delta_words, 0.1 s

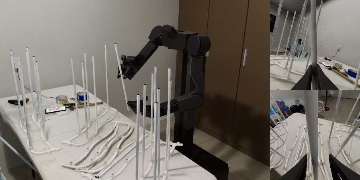R -88 549 1747, -39 45 -80, -89 3 45, 41. L -42 748 1788, -92 -40 1, 12 -25 96, 10. Camera 921, 0 34 94, 100 0 0

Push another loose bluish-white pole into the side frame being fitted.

R right 1 near 1 tipaway 0 open 1 L left 3 up 4 tipnear 1 close 10
